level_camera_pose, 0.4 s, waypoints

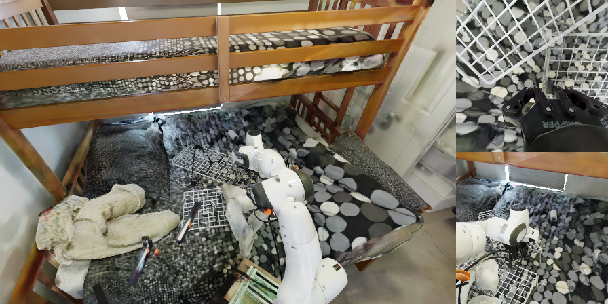R 136 1017 932, 3 100 2, -90 2 44, 29. Camera 1192, -1 66 75, 100 2 0
R534754483503600502410502544029

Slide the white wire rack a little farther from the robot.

R534757486503600504410501544000
